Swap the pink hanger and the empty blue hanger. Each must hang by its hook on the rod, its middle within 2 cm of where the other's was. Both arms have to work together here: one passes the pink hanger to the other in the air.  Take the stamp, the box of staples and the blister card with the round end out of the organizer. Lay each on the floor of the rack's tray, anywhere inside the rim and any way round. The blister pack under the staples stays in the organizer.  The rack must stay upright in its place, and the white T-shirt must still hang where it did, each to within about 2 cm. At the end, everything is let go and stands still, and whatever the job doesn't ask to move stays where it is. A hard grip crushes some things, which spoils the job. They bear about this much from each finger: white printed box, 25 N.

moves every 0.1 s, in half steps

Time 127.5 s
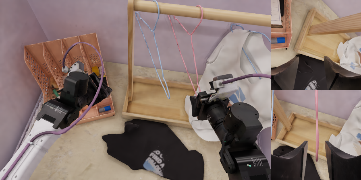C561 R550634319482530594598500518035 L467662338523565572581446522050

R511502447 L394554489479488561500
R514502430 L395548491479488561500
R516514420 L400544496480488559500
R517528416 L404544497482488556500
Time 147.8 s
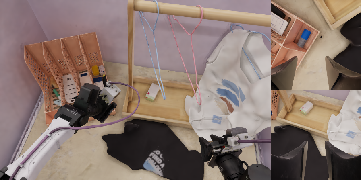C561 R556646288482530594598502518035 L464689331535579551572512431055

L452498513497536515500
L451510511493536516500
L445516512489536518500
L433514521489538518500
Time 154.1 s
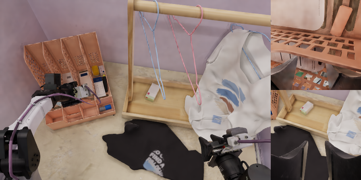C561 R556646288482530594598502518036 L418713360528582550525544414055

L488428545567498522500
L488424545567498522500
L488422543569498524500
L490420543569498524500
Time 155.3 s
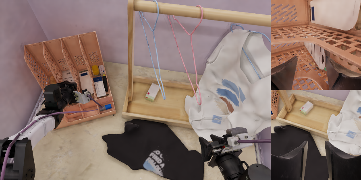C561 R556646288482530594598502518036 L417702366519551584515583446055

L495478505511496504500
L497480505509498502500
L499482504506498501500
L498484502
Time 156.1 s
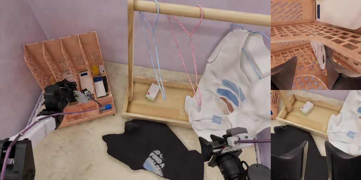C561 R556646288482530594598502518036 L416700367516548586514585450055

hold
hold
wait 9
L502502500500500500494
L502502498500500500494
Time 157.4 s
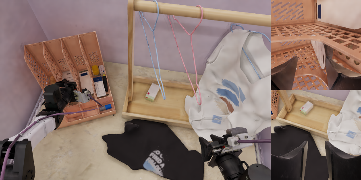C561 R556646288482530594598502518036 L416699367516548586514586450054

L500502500500500500487
L500502500500500500487
L500502498500500500487
L500502498500500500487
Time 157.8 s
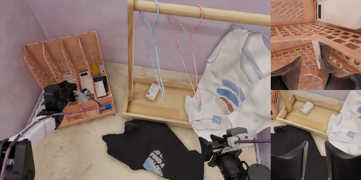C561 R556646288482530594598502518036 L416699367516548586514586450035

L500502498500500500487
L500502500500500500487
L500500500500500500487
L500500500500500500489
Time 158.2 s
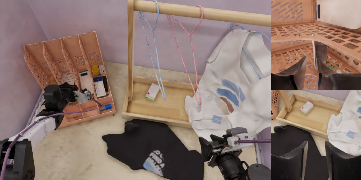C561 R556646288482530594598502518036 L416699367516548586514585450016

L500500500500500500493
hold
hold
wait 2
L500500500500500500495
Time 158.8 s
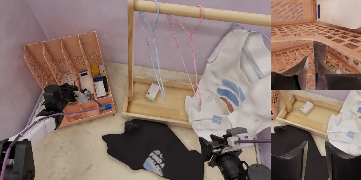C561 R556646288482530594598502518036 L416699367516548586514585450011

L500500500500500500495
L500500500500500500494
L500500500500500500495
hold
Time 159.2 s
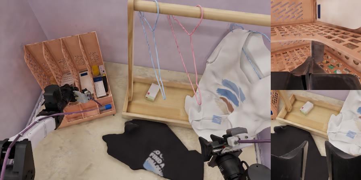C561 R556646288482530594598502518036 L416699367516548586514585450000

hold
hold
hold
L500500500500500500504
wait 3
L502488491
L503478483
L508456464
L513438447502500500500
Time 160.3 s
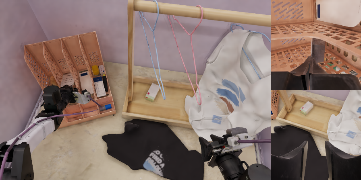C561 R556646288482530594598502518036 L417697364517548586513585450000

L518424421506500501500
L523422404509500502500
L519438403507498503500
L516450412505496503500
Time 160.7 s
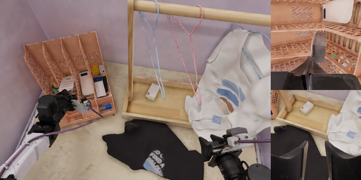C561 R556646288482530594598502518036 L422683350519542589512589455000

L510462421505494503500
L504482442500492502500
L504484442498492502500
L503478440500492502500
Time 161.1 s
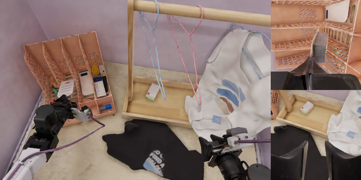C561 R556646288482530594598502518036 L425677340519539590511590458000

L507472426500492502500
L501478441500494502500
L506476442502492502500
L507484442499492504500
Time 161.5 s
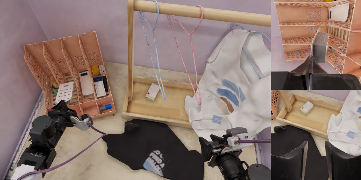C561 R556646288482530594598502518036 L428670330519535592510592463000

L513490439497492505500
L529482450501496504500
L540486462501498504500
L558506485497506505500
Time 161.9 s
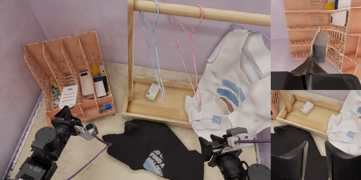C561 R556646288482530594598502518036 L436665322523531592508594466000

L567516502495512505500
L566516514497514505500
L574512525498518502500
L581496530504522499500
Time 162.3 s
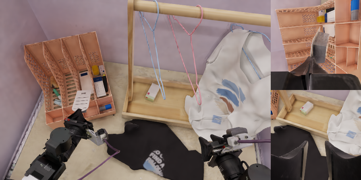C561 R556646288482530594598502518036 L446670321530537588502592461000

L590482536508526497500
L571472532509522496500
L576472516511528496500
L582478503511534496500
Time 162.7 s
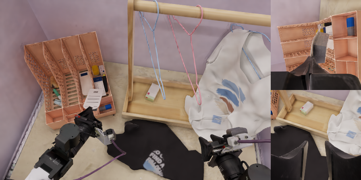C561 R556646288482530594598502518036 L457671323542537583498592460000

L577482500510534498500
L576492480508538499500
L568496461506540499500
L557498457506536499500
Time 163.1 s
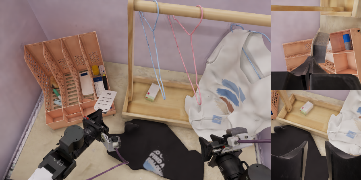C561 R556646288482530594598502518036 L467672319556535575492592462000

L557504443506540499500
L558506438506542499500
L551506446506538499500
L566508463506536499500
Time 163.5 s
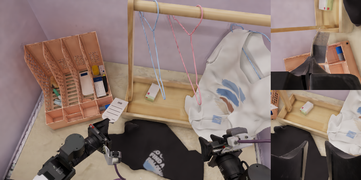C561 R556646288482530594598502518036 L474674310569535563486592464000

L580510481506534499500
L570510493506528499500
L574514513504522499500
L575504533506518499500
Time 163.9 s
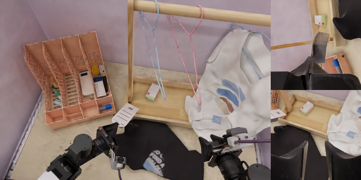C561 R556646288482530594598502518036 L484679308576537553480591465000

L590498546509516496500
L574488539509514494500
L572484539511512494500
L575484541511512494500
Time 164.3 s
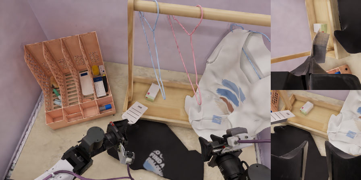C561 R556646288482530594598502518036 L493682312579537548478591465000

L591490550511514494500
L575494541509512494500
L572498539507512495500
L575496541507514495500
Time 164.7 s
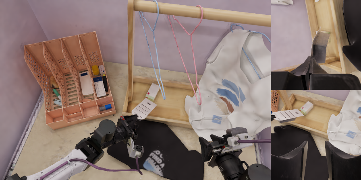C561 R556646288482530594598502518036 L504684318582536544477592467000

L590498548509516494500
L574500537508514497500
L574506535506512497500
L576506537506514497500
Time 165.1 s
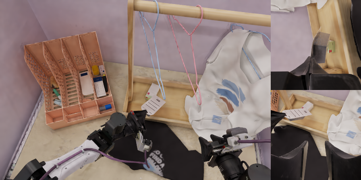C561 R556646288482530594598502518036 L514686324585535540476592469000

L588510547506514497500
L567514534506512499500
L561528531504510499500
L559538534504510499500
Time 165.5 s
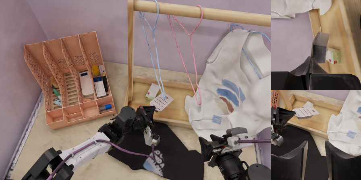C561 R556646288482530594598502518036 L524689329587534537476593471000

L567542543504510499500
L553536533504508499500
L539534523504506499500
L532526518506504497500
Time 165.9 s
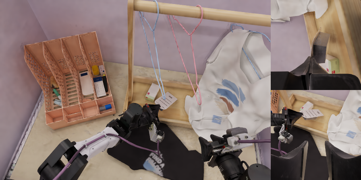C561 R556646288482530594598502518036 L529696334587536534474592470000

L532524520508504497500
L530526521506504497500
L526522518506504497500
L523514516506504497500
